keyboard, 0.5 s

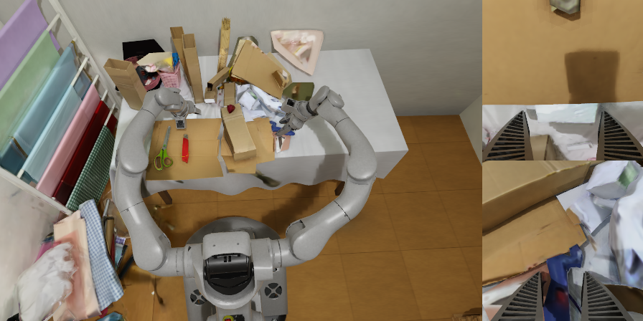R 181 1139 779, -42 88 19, 32 -5 95, 63. L -272 1147 874, -1 87 48, -100 1 -3, 113. Camera 1165, 0 88 47, 100 1 0

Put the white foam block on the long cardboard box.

R> d1 r1 s1 L> d2 s1
